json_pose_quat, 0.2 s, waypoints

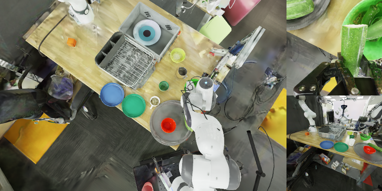R 572 -283 130, -9 -21 -97, 95 -30 -2, 36. Camera 475 161 1328, 16 -4 -99, -23 -97 0
{"arm": {"position": [0.572, -0.283, 0.130], "rotation": [0.059, 0.799, 0.590, -0.098], "gripper": 0.036}}

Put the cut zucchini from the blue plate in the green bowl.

{"arm": {"position": [0.599, -0.284, 0.132], "rotation": [0.072, 0.794, 0.596, -0.098], "gripper": 0.000}}
